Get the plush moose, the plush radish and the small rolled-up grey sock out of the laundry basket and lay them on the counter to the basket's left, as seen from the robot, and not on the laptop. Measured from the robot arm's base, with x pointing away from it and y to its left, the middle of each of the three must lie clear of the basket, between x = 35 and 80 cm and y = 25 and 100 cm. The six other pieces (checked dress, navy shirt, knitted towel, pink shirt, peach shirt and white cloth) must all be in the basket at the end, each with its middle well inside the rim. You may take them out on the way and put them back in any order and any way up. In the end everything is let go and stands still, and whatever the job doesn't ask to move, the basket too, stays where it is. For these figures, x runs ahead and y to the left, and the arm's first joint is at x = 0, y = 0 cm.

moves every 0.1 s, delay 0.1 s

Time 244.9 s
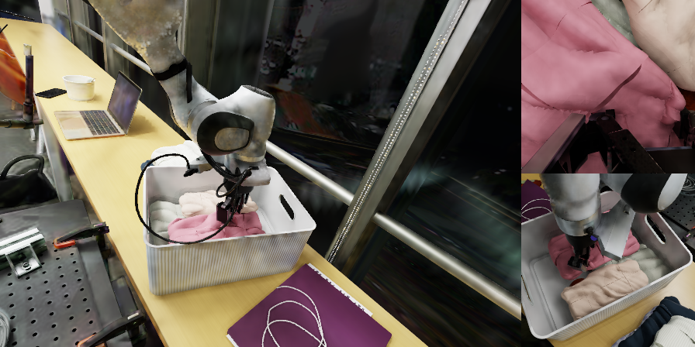C529 R504613384499600500538500592051e426477328

R496426495500487499490
R494419493500482499490
R494440492499485499490
R495463493499491498490
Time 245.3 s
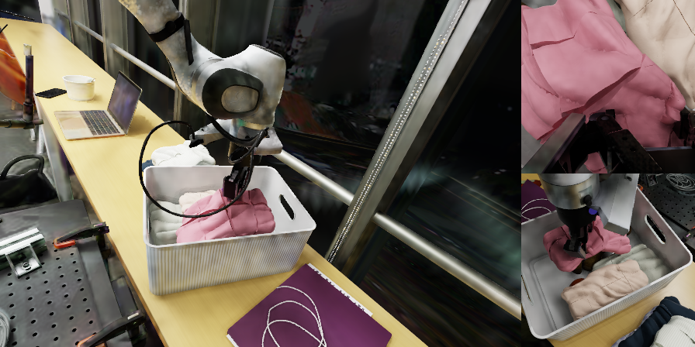C529 R504592384498600501526499597051e421470323

R496486494499495498490
R498500495499498499490
R500504497
R502502498
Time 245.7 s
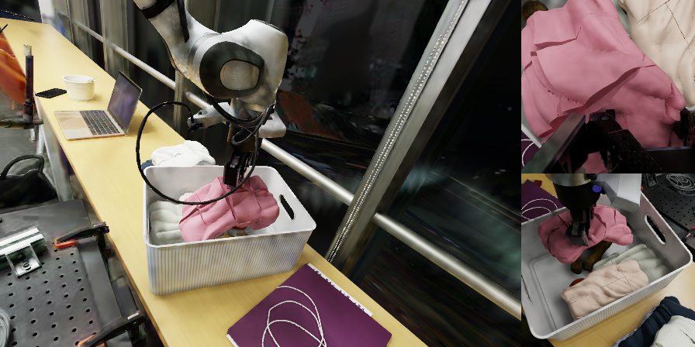C529 R502588383498600501523500597051e417467321

R503500500
R503499501
R503499502
R503499502
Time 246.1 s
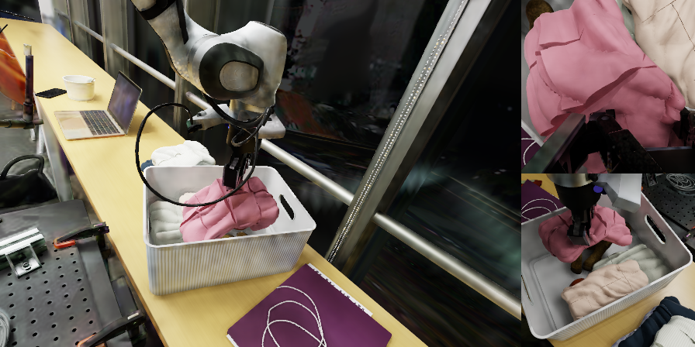C529 R502588382498600500522501598051e418467320

R503499502
R502499501
hold
hold
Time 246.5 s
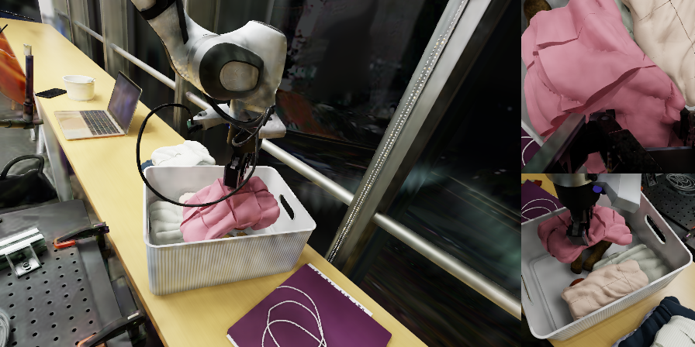C529 R503588383499600500522500598051e417467320

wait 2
R498476499500493499490
R496453498500486499490
R491433500500479500490
R485421500499475501490
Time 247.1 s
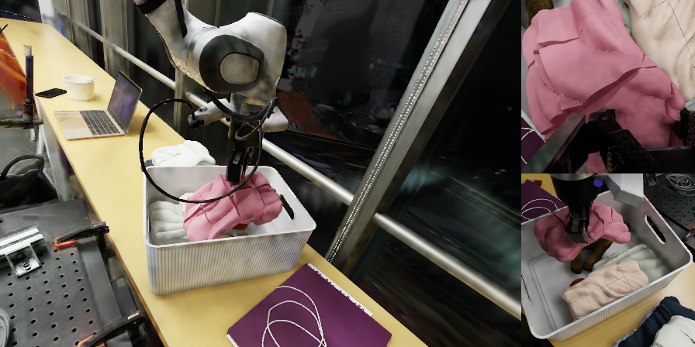C529 R503581384502600501513499599051e415464318

R477426507499473502490
R471436514499471502490
R468456522498473502490
R467473528498475502490
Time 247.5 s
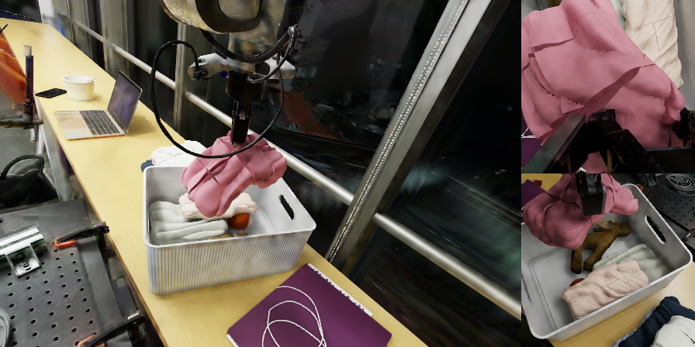C529 R497559388502600502487498599051e407460314

R469484529498478502490
R469492532498480502490
R470496533497481502490
R470497534497481502490
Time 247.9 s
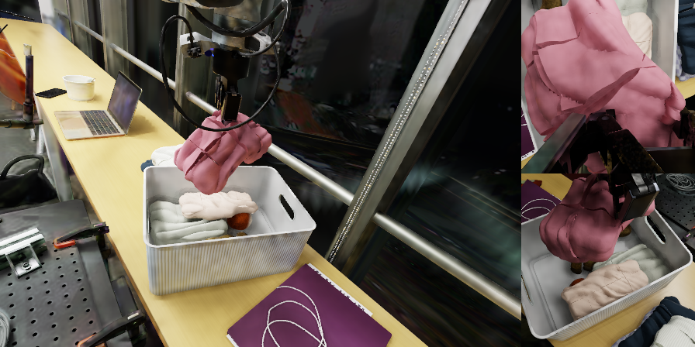C529 R487555398502600502469499595051e404459314

R478498526498485502490
R479500528498486503490
R478502530498485503490
R475503536498483502490
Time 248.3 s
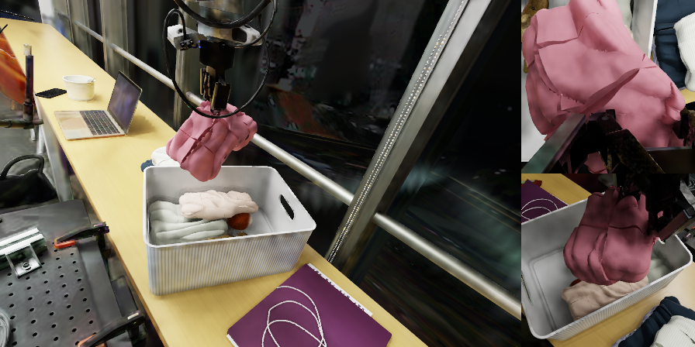C529 R480554407502600502456499590051e403459316

R480503530497486502490
R479503531497486502490
R478502533497485502490
R475502537498484502490
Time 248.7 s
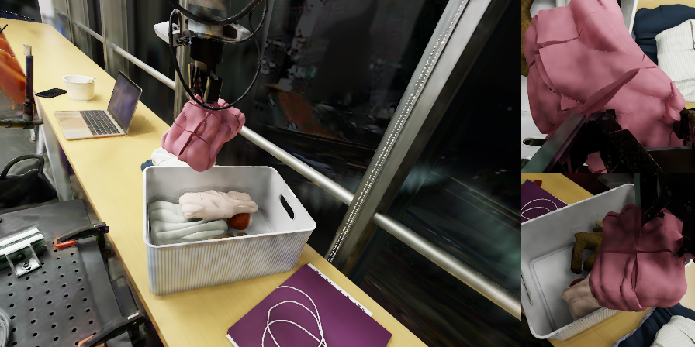C529 R472554416502600502445500584051e403460319

R480502530498486502490
R479502531497486502490
R479502532497485502490
R476502537497483502490
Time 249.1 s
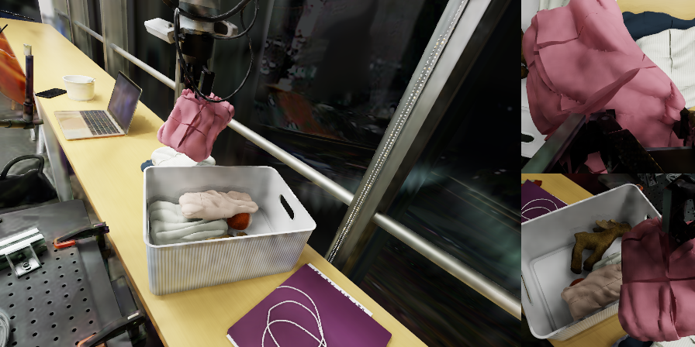C529 R465554425502600502436500576050e404462323

R480503531497486502490
R479504532497486502490
R478504534497485502490
R475503538498483502490
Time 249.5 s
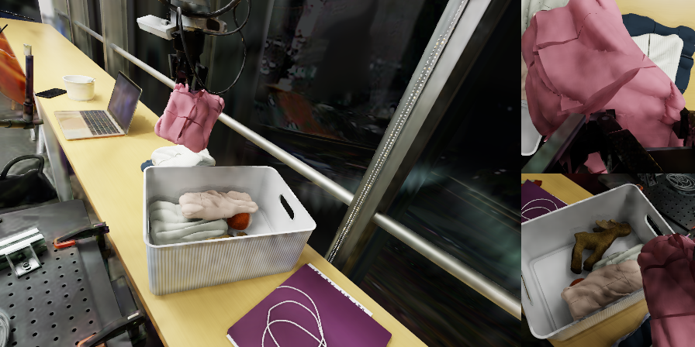C529 R458554435502600502426500568050e404464328

R480503531498486502490
R481510532497485502490
R482516533497482501490
R483519534497481501490
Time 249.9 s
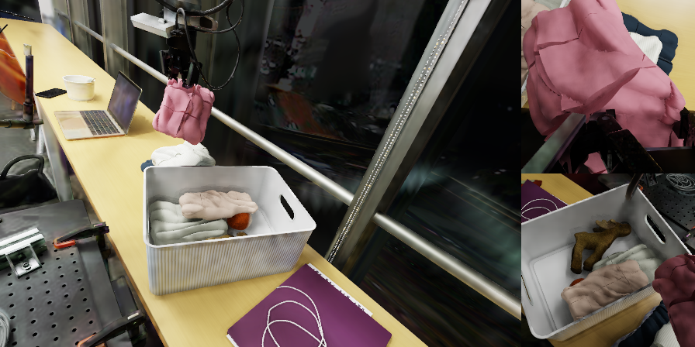C529 R451555444501600502418500557050e405468333

R487531530497480502490
R493540525497480502490
R499545521498480501490
R504549518499481501490
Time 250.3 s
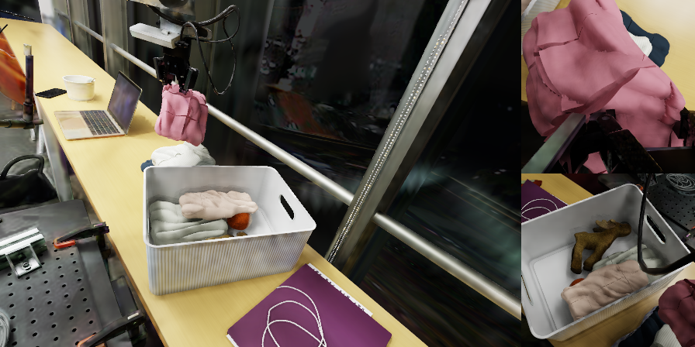C529 R447564450501600500409501542050e407473339

R505551516499481501490
R506552514500482501490
R505540512500486501490
R502540508500490501490
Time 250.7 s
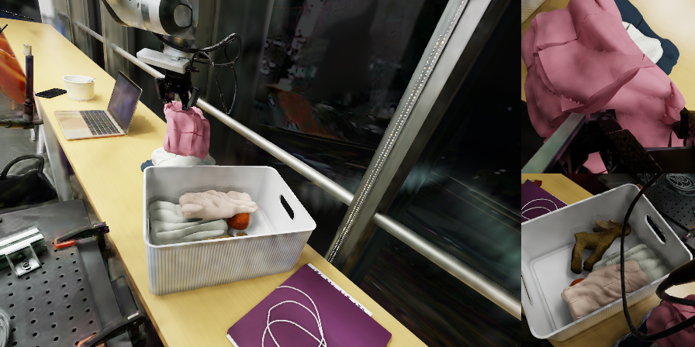C529 R448578452500600500404500528050e410478343

R499539505500492500490
R497539503500494500490
R497533501500495500490
R495530499500496500490
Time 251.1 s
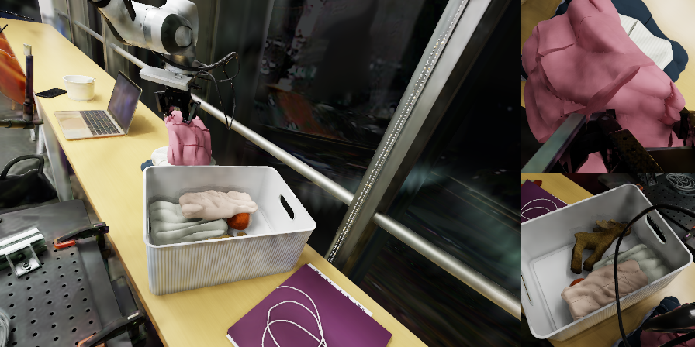C529 R448588453500600500403500524050e412481346

R495526498500496500490
R495524497500497500490
R496521497499497500490
R496519497
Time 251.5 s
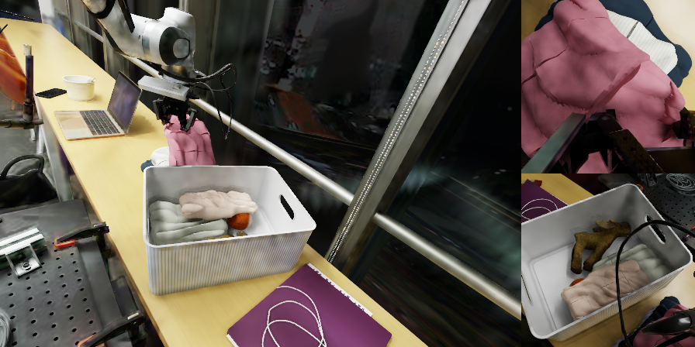C529 R447593453500600500403500523050e412483347

R497518498
R497518499
R497518499
R497519499
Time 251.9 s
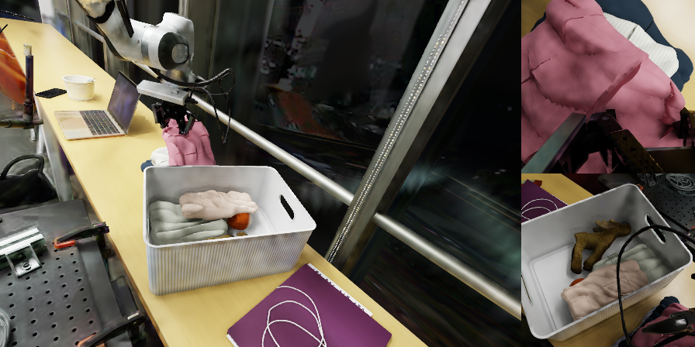C529 R446596452500600500403500522050e413483347

R498517499
R498515499
R499512499
R499510500
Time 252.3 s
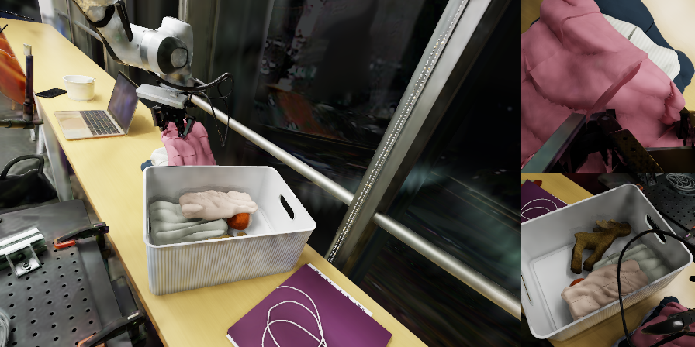C529 R446598452500600500402500522050e413484347

R500509500
R500509500
R500508500
R500506500
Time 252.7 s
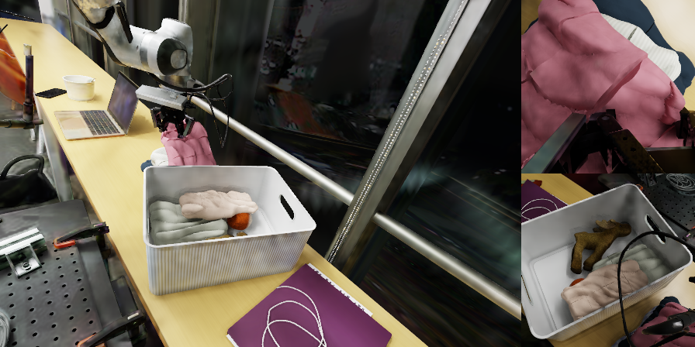C529 R446599452500600500402500522050e413484348

R500503500
hold
hold
hold
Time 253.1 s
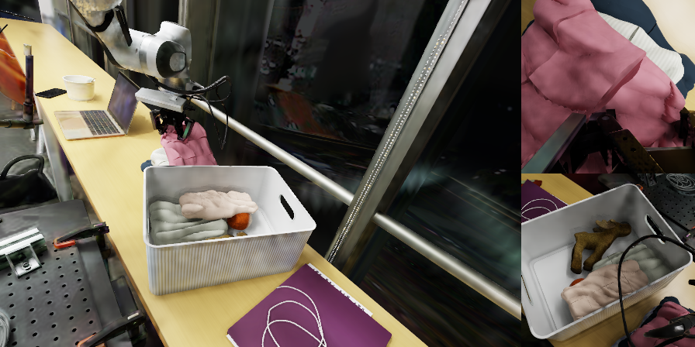C529 R446600452501600499402501521050e412485348

hold
hold
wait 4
R500498501501500501520
R500498500501500501520
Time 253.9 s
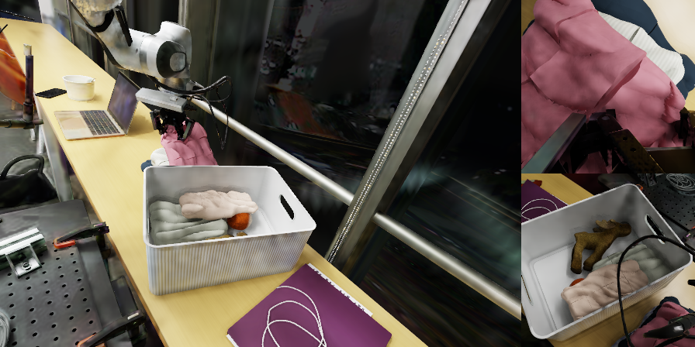C529 R446600452501600499402501521050e412485348

R500497500500500501520
R500497499500500501512
R499489499
R499482498
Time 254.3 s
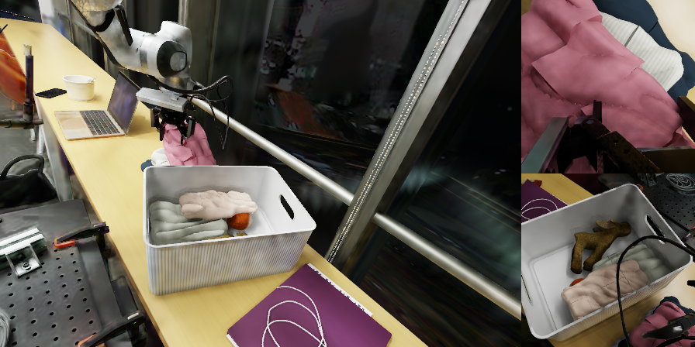C529 R446600452501600500402501520069e412484348

R498465497
R497451495
R497435493496506500500
R496425491495512500500
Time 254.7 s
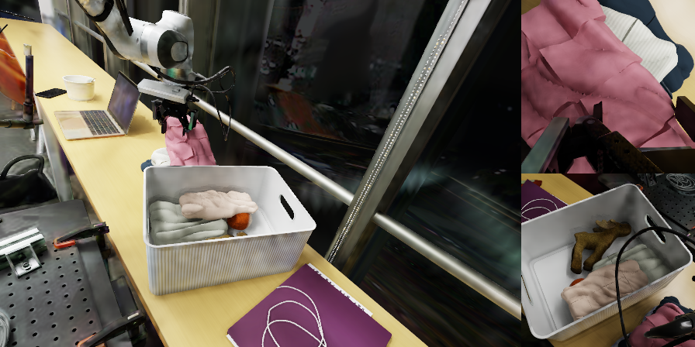C529 R447589453501600501402501521069e411481346

R499436480493516499500
R503452468492519498500
R505471464492519498500
R509487456493518498500
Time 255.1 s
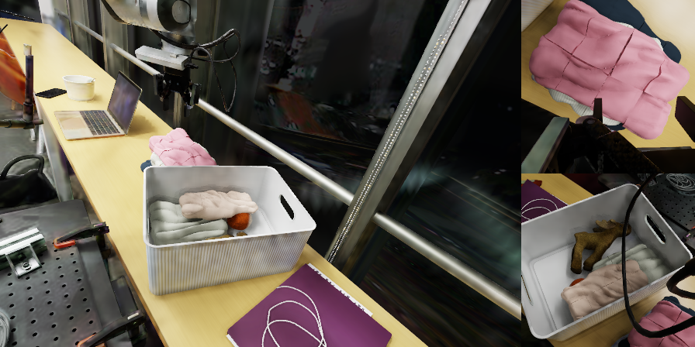C529 R449571449503600497406504534069e408475341

R510497450493517499500
R511501444493517499500
R506501453494514499500
R506499452494514499500
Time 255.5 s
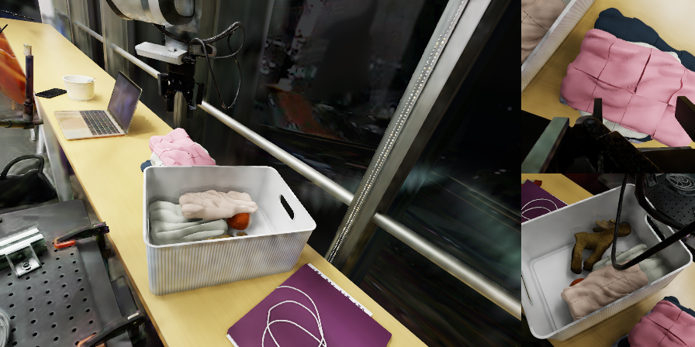C529 R455570438503600492412507547069e407471337

R505499450494514499500
R507499446494516499500
R504499454495513499500
R505498453495513499500
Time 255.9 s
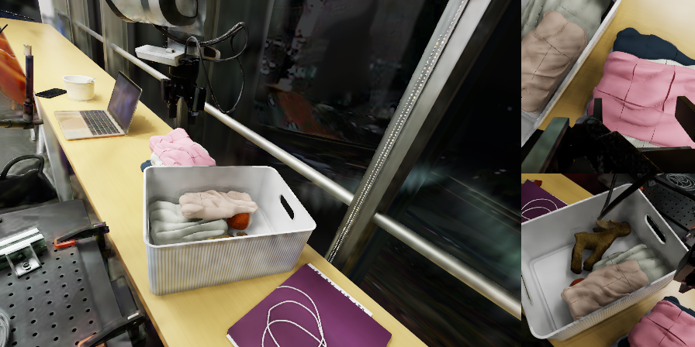C529 R459570427504599488418510556069e406468333

R505498451495514499500
R508498447495515498500
R504498456495513499500
R505498455495513498500
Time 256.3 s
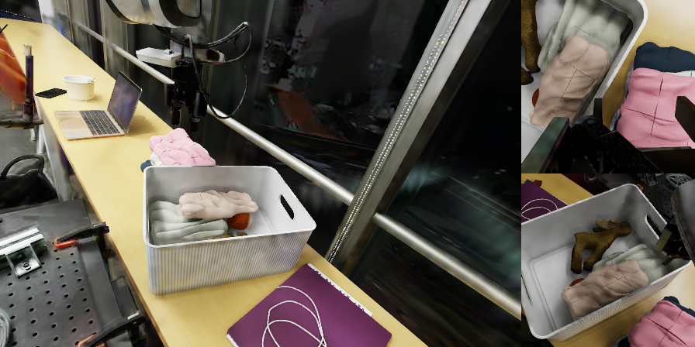C529 R463570416503599484424513564069e405465328

R505498453495514498500
R508499447494515498500
R505498456495512498500
R506498454495513498500
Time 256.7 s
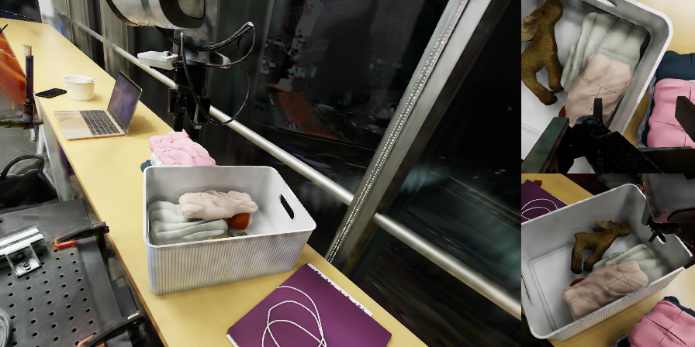C529 R467570405502598481432516572069e404462324

R507498452494514497500
R509498447493515497500
R506498456494512497500
R507499455494513497500
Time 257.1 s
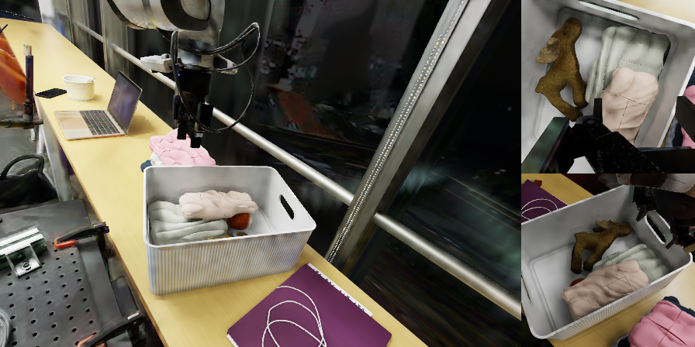C529 R471571394501598478441518579069e403460320

R507501453493514497500
R510503448492516497500
R506503458493512497500
R506510460493514497500
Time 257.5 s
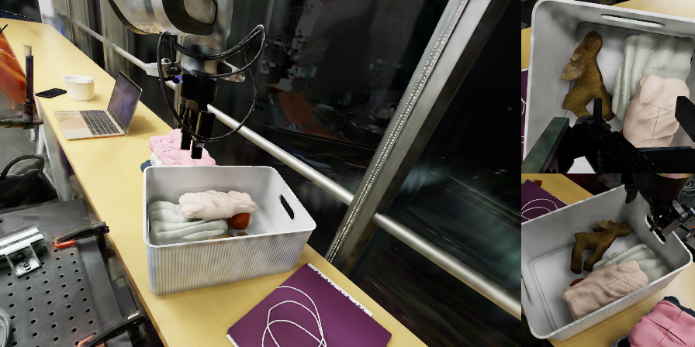C529 R475572383499597474451522585069e403459317

R505517461492516496500
R505521463492517496500
R505527469492516496500
R504531477493515496500
